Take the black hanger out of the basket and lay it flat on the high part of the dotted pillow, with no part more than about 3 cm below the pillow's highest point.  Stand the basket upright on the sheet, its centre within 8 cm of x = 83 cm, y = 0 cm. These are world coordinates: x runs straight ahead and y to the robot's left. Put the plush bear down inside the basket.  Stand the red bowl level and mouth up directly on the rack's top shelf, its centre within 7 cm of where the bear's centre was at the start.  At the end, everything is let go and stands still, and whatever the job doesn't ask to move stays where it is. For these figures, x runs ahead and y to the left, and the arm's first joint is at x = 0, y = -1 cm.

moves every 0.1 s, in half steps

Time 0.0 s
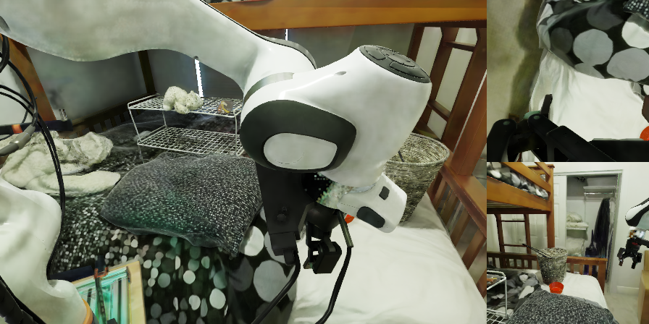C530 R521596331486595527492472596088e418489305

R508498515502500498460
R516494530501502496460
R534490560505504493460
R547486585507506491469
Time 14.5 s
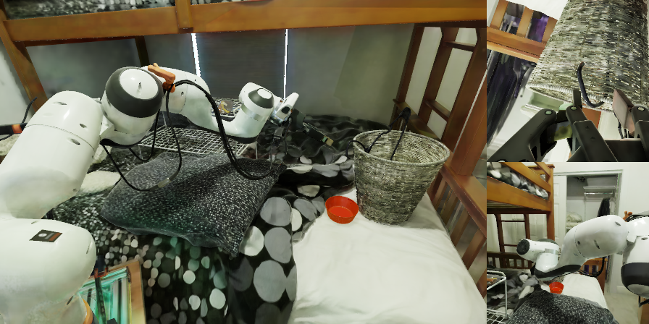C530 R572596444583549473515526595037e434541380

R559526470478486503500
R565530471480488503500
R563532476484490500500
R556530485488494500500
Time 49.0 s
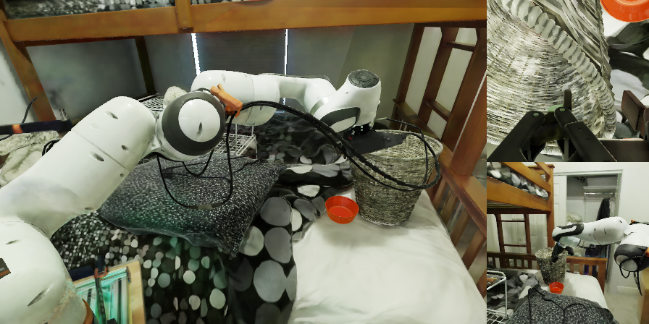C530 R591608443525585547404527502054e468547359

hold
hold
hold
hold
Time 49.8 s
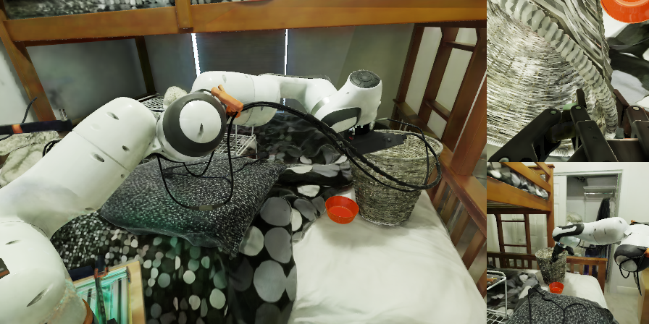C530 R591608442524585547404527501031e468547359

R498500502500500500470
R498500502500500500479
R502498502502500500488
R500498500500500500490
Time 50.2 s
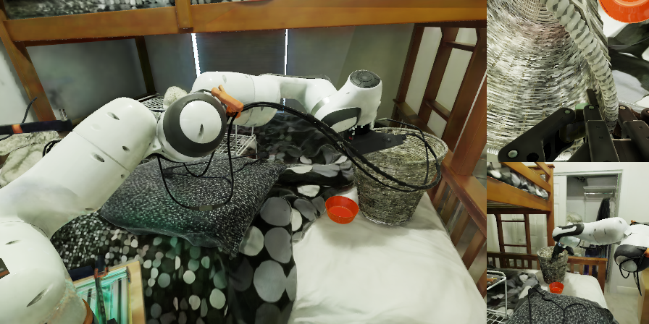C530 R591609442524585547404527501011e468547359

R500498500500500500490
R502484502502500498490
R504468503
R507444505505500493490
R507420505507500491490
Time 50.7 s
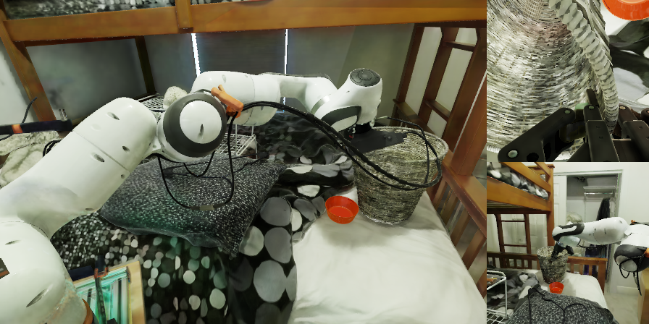C530 R591607443525584547404528501011e468547359

R503404494509500489490
R500394484510502487490
R489404461509504489490
R477420445505506493490
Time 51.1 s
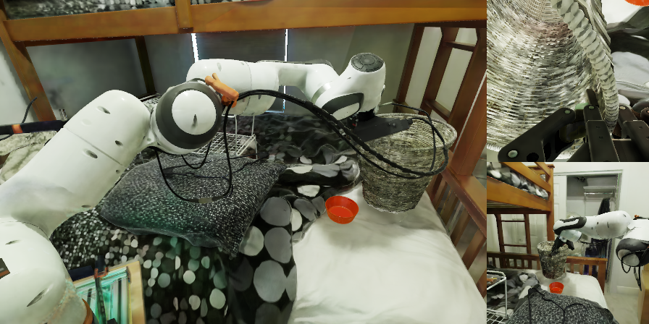C530 R593595442529582550405531504011e466541358

R457446419504508497490
R443464403504508499490
R428480378504510499490
R413488360504512501490
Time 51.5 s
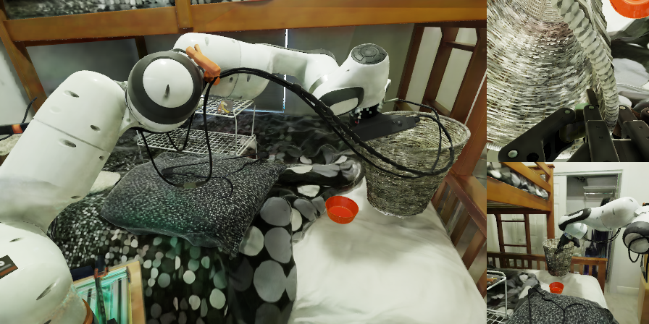C530 R591590430532581549406532509011e459528356

R399492348504512501490
R391494345504512503490
R388496351506510503490
R387500360506508503490e414380398
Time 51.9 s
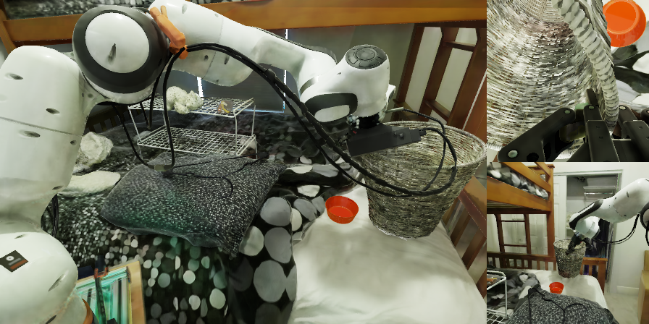C530 R584590412534582546406530515011e450514350

R395514377506508503490e427400403
R401528388506506501490
R412544413
R422554432
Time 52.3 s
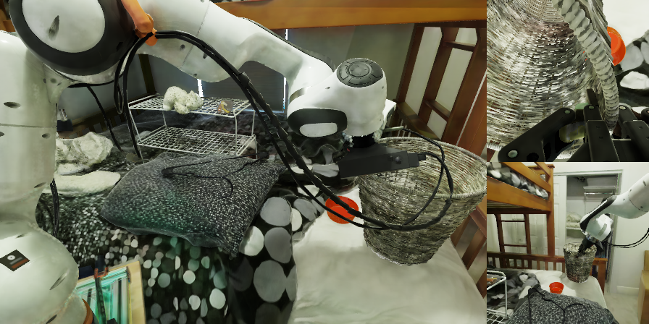C530 R574595394534582545406527521011e444504341

R437558452
R453556462
R464548470
R473540475501498494490
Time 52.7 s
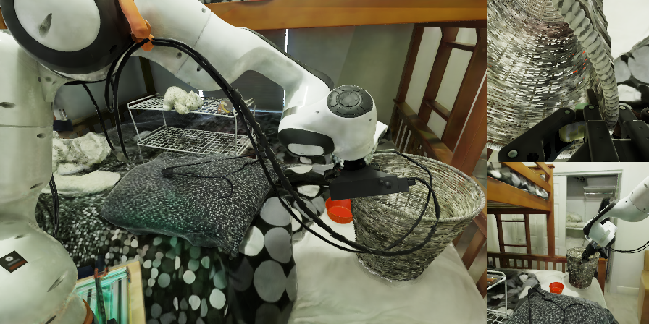C530 R569605389533582547406526521011e444504339

R479528481501500494490
R484524482499500494490
R488514485499500494490
R488508485499500494490
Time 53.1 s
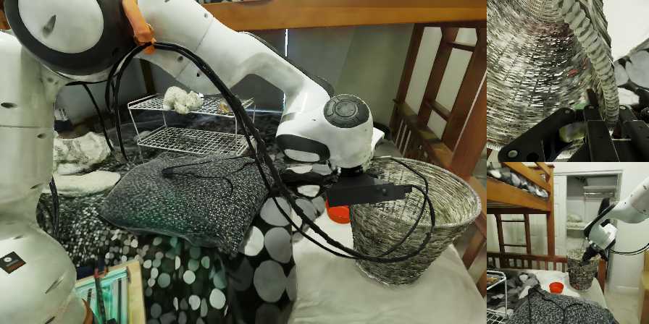C530 R568608389533582547406526521011e444504339

R488508485
R488508485
R488508485
R488508483
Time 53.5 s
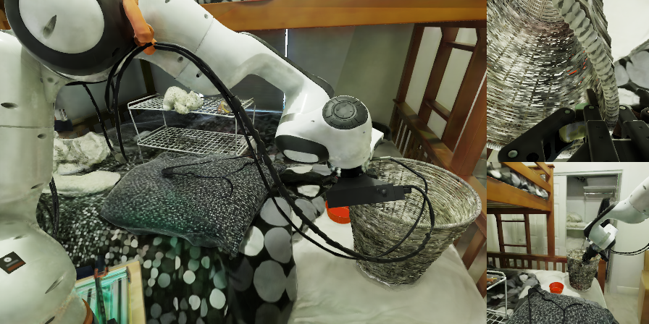C530 R568608389534582547406527521011e444504339

R488506485
R488502487
R491498489
R493496493
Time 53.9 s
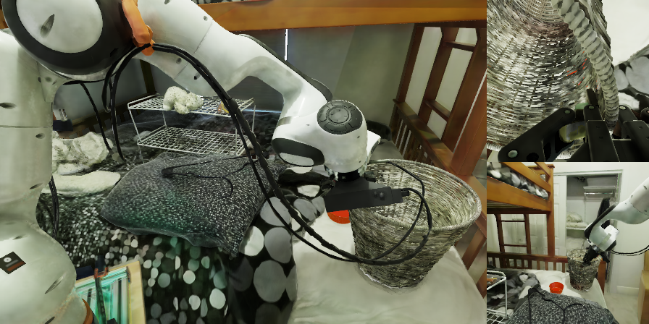C530 R567609387535581546406529521011e444503339

R496494497
R498494502
R499494506
R499494508
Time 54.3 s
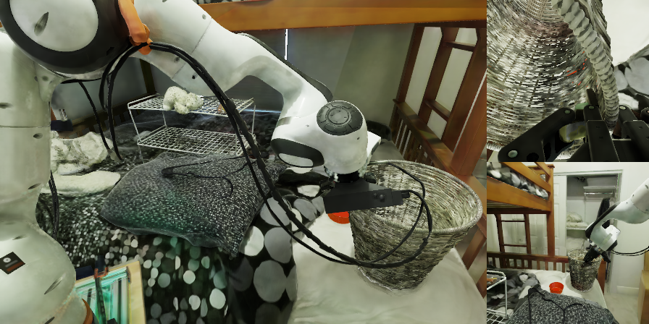C530 R567609386535581546406528521011e443503338

R501494508
R501496506
R503496504
R502496502
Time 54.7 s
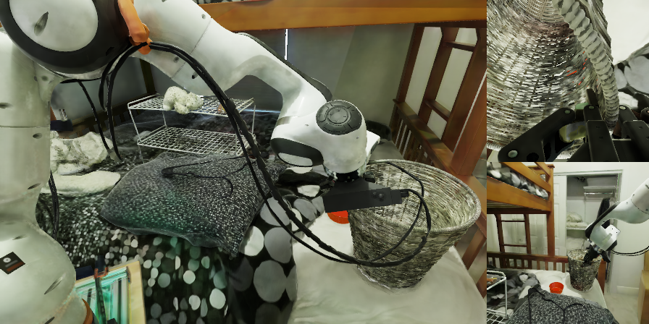C530 R566609387535581547406528521011e443503338

R502496502
hold
hold
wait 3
R502500502500500500538
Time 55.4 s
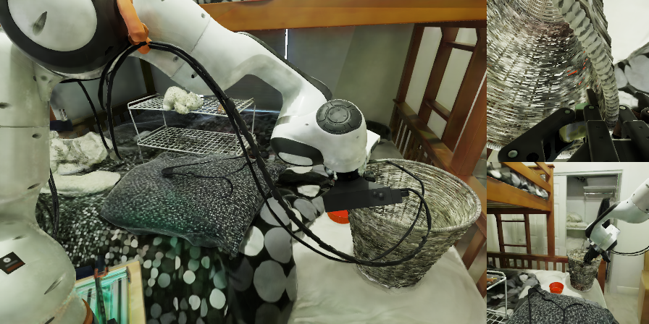C530 R566608387535581547406528521011e443503338

R502500502500500500538
R502502502500500500536
R500506500500500500527
R498510498498500502517
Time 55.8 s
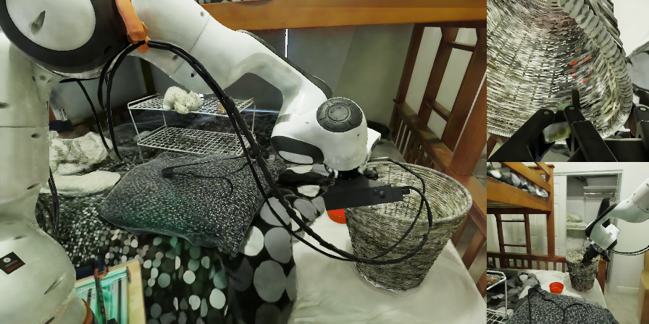C530 R567607387536581547407529521044e443502338

R498510498498500502508
R498510498
R498510498
R498510498
R498510498
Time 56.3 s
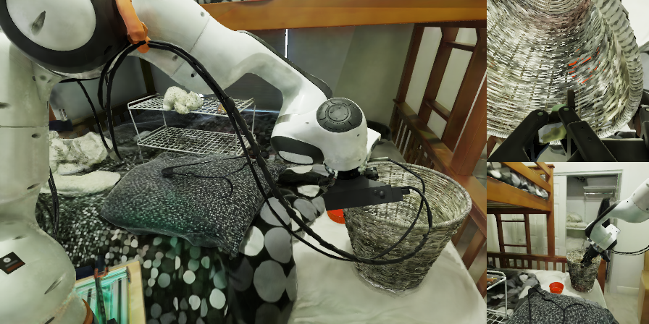C530 R567608387535581547407529521048e443503338

R500510498
R500508498
R500504498
hold
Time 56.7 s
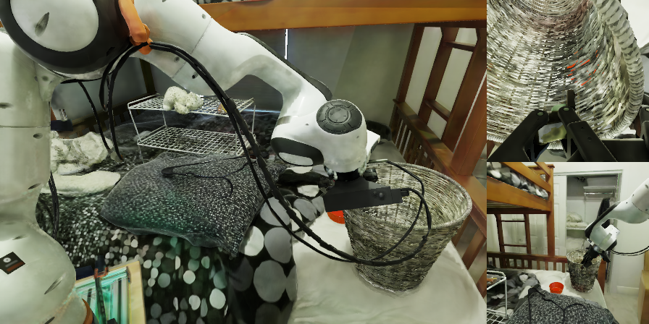C530 R567609387535581547406529521048e443503338

hold
hold
hold
R495484493500500500539
R490470483500500500539
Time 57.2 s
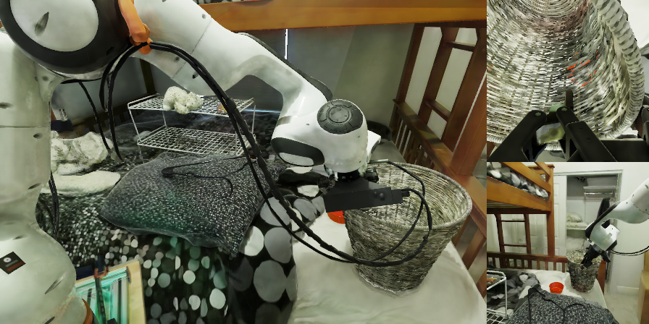C530 R567609387535581546406528521051e443503338

R473446479502500500536
R457426477504500499527
R434418492505504505518
R418418507506508511508
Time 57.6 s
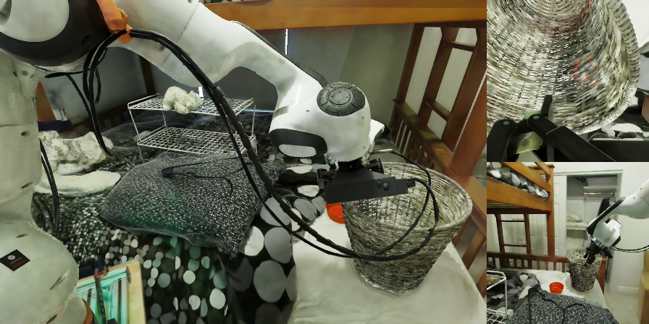C530 R565600383535583544406528522088e439499333

R402426537504514518500
R393436558503518522500
R380440584503524526500
R372442600502528528500
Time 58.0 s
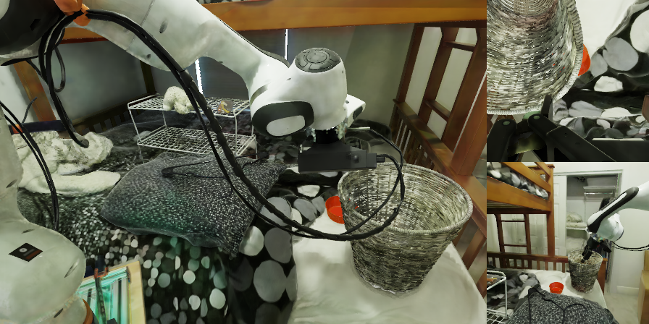C530 R552591393529587539407518531088e432494325

R363438611502532532500
R360434615502532534500
R360430615505534536500
R364426617503534536500
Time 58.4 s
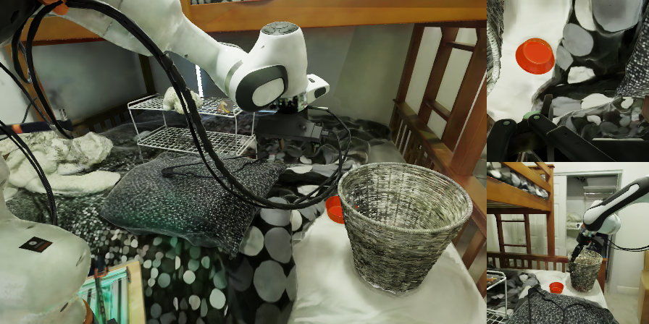C530 R532584410520592534412502547088e427492321

R370424618503534536500
R375424621501532536500
R377428625499532536500
R378430627496532535500
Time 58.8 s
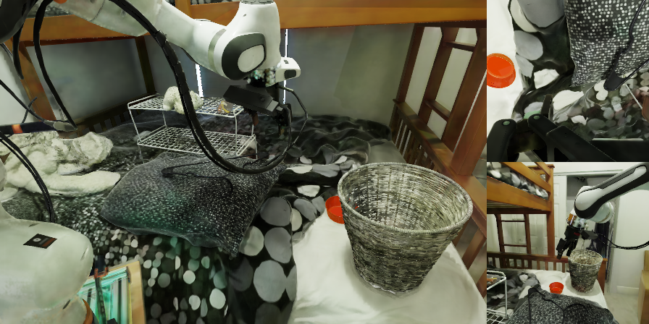C530 R512574427508594532423485562088e425492322

R382436632496534535500
R383444638496534535500
R384450644497534537500
R383452651497532539500
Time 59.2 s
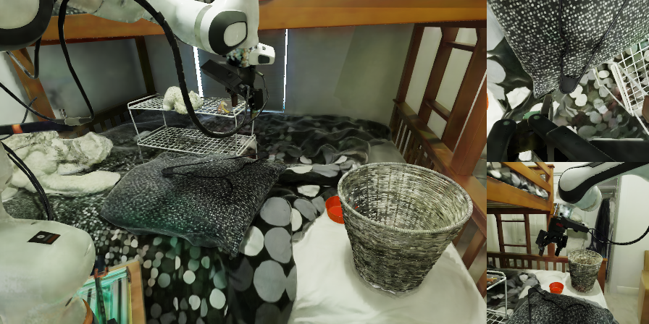C530 R494565445496596529439474575088e424493330

R383454653497532539500
R383456657497532539500
R382458659497532537500
R382460659497532539500e518560609
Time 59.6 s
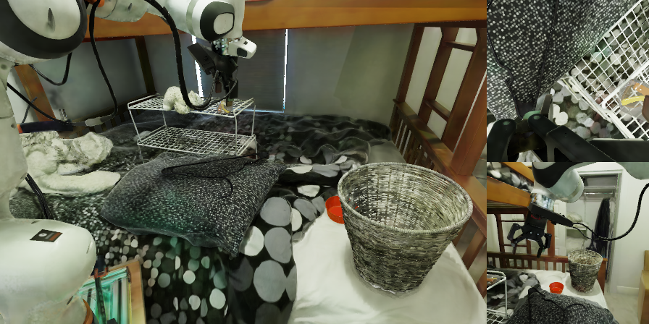C530 R476560465483594529459466585088e423498343

R384462659499530536500e520568608
R387464654499530538500
R404468642499528536500
R414472630500524532500
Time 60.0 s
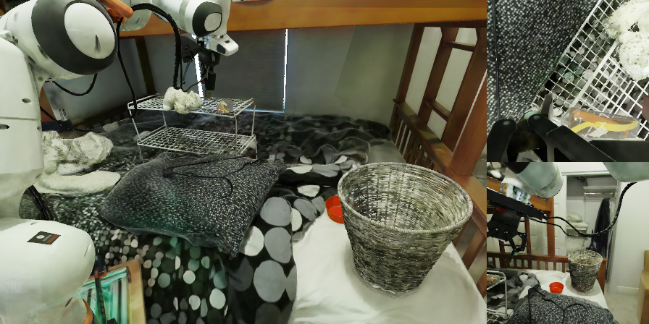C530 R459556484473591531479463591088e424506355

R430476612502520528500
R440478597501516526500
R454480577503512522500
R466480561502508518500
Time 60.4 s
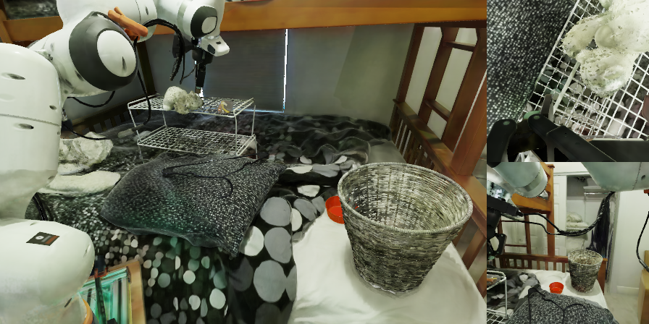C530 R450555496468589532492463593088e425515365

R477480541504504514500
R486482528506502511500
R488482520505500509500
R488482514505498509500
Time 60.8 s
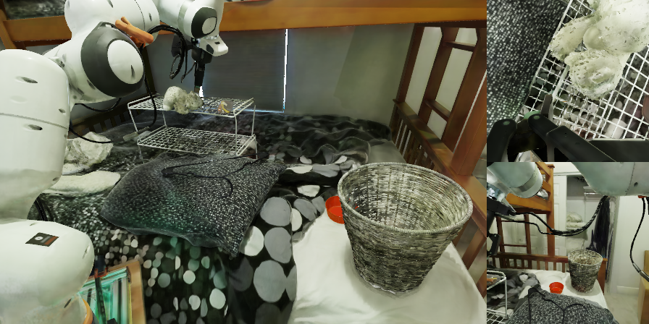C530 R449554499468589533494463593088e426518368

R487482512505498509500
R487484510505498509500
R491488509503498508500
R495494505503498506500
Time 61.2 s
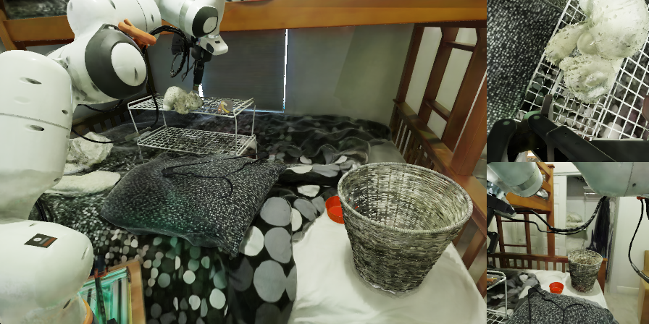C530 R448552500465587534495461592088e427519368

R497498504
R496500503
hold
hold
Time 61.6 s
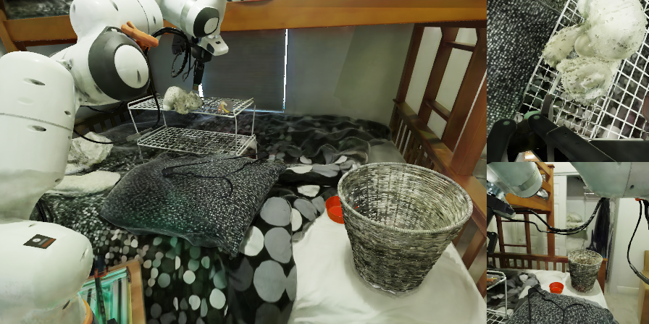C530 R448552501463586535495461592088e428520369

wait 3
R498516502
R495530507500502500500
R490552513
R486568520500504500500
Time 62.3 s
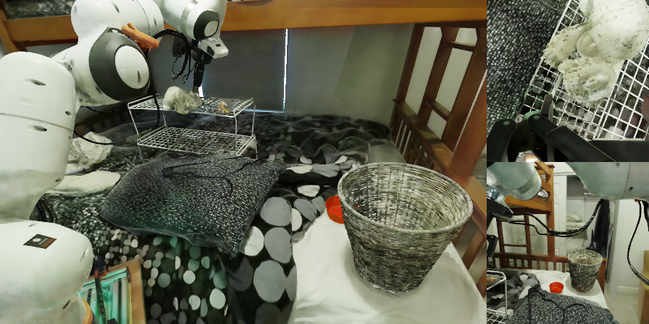C530 R447556501463587534496462592088e428520369

R481574525
R479572525502504498500
R481564523
R482554518
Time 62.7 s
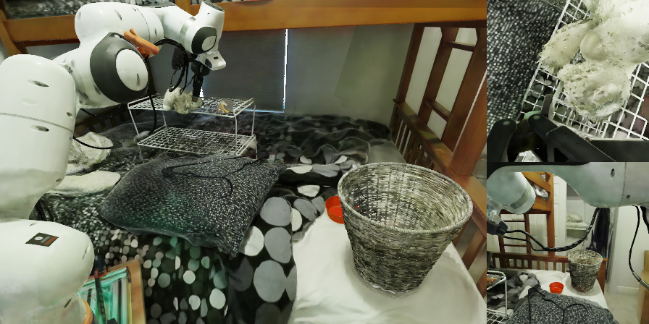C530 R444566505464587534497463593088e426522371

R484546516
R486540514
R489532511
R491528509
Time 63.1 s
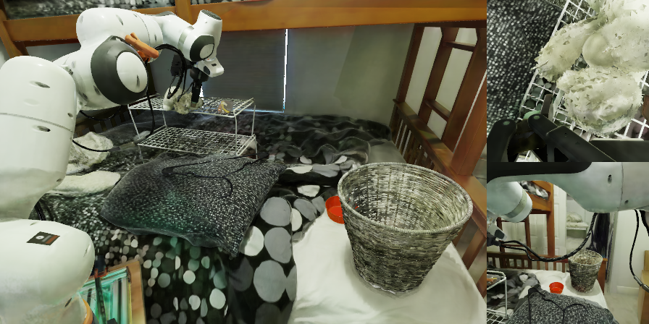C530 R442571507464587534497463593088e425522372

R495520507
R497512504
R498508502
R498506502
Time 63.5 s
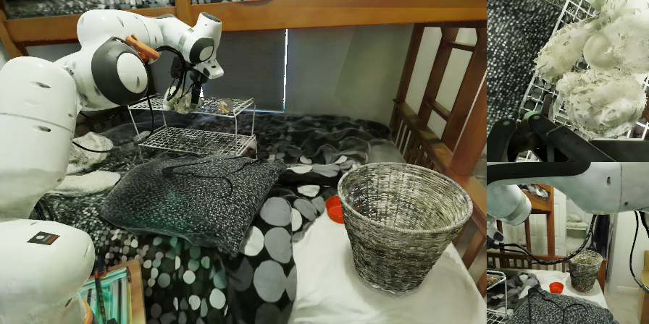C530 R442572507464587534498463593088e425523372

R498506502
R498506502
R498506498
R497502496
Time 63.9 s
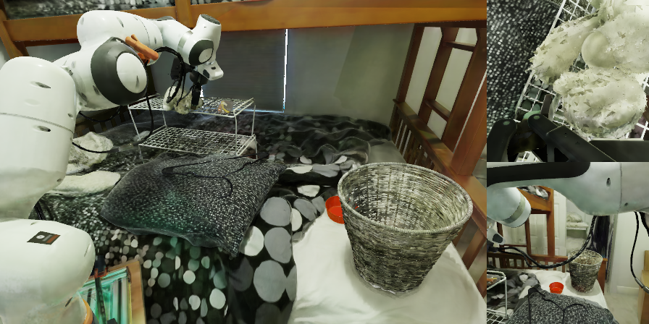C530 R442574509465587535497462592088e424523372

R499498492
R499494492
R501492492
R501494496
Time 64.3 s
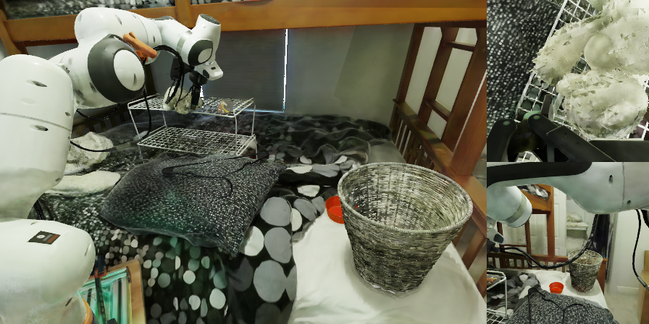C530 R442573508464587535497461592088e424521371

hold
hold
R500504502
R500504502
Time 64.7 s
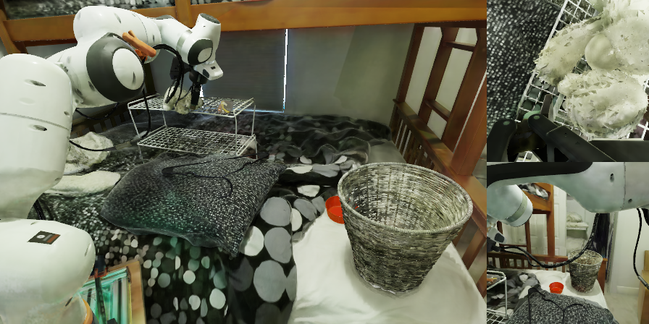C530 R441573507464587535497461592088e424521371

hold
hold
hold
R503502504500500500460
R503502504500500500460
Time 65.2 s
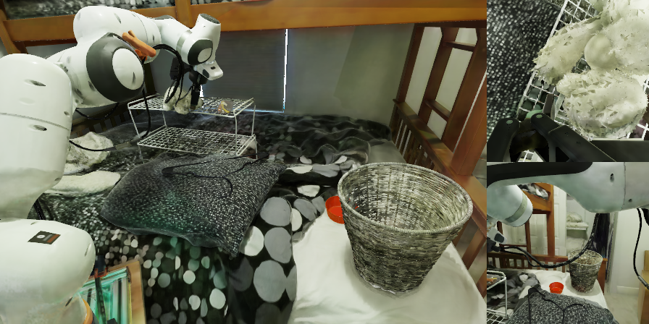C530 R441573507464587535497461592080e424521371

R502502502500500500460
R500502502500500500460
R498504502500500500460
R498504502500500500460
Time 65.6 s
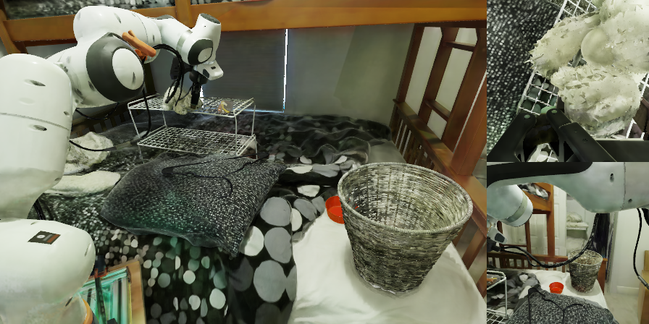C530 R442573507464586535497461592065e424521371

R498504502500500500460
R498504502
R498504502
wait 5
R499488496
R498472488
R499444474
R499416460
R508400440498502500490
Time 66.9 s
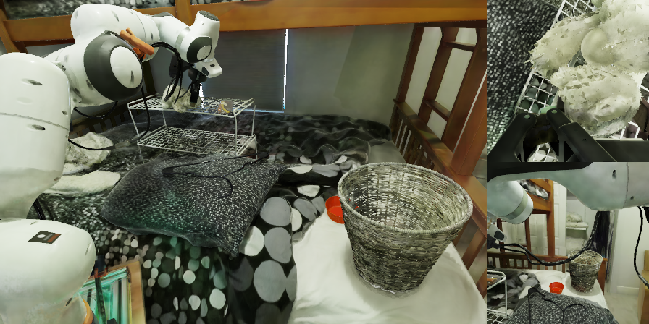C530 R441570507465586536497460592065e423520370

R518394421496504501490
R538412402492512499490
R550432389488520498490
R568456370484528498490
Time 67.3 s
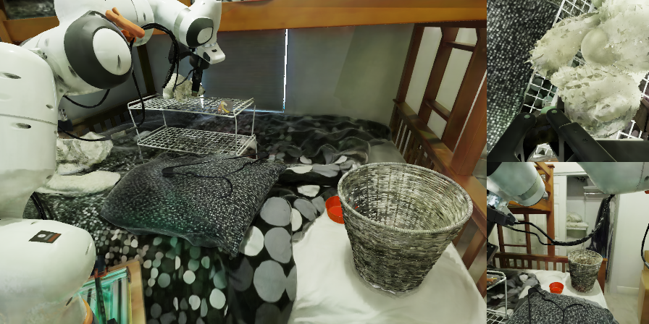C530 R448558499468587538500460592065e423512363

R578470355480532499490
R592476343480536499490
R599478334482538498490
R599478332484540498490
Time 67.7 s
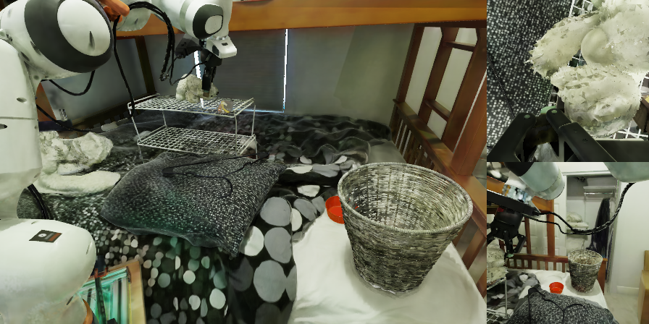C530 R465556480476591534515468594065e423503352

R597478332483540496490
R595478336485542496490
R596480340485542496490
R598482344487542496490
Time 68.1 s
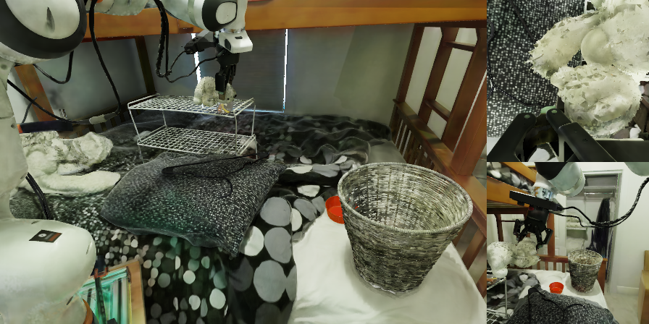C530 R482554459485594530532475592065e424497340

R603486347487540496490
R605488351487540496490
R610490354487542496490
R610492356487542496490
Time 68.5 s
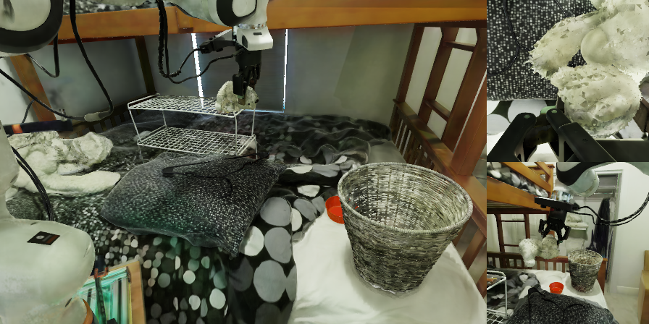C530 R501554438494596526548480585065e425494331

R612494358485542494490
R613498362485542494490
R613500364485540494490
R616504368485540496490
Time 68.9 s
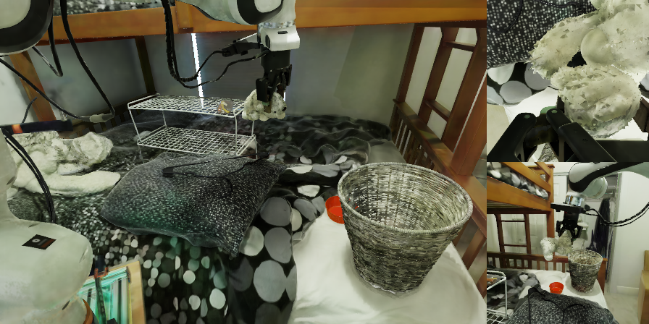C530 R520556419501598520563484576065e428494328

R620506369485542496490
R624512373483542494490
R631516378481542494490
R638516385481542492490
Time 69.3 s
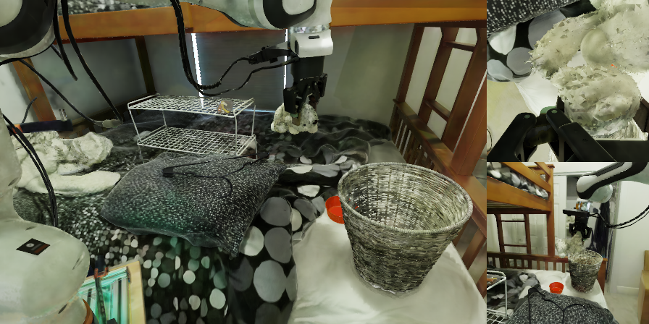C530 R538560400506599514576487564065e432495329

R643516388479542491490
R645518392479542493490e569542549
R648518396481542492490e581552550
R644518400483542494490
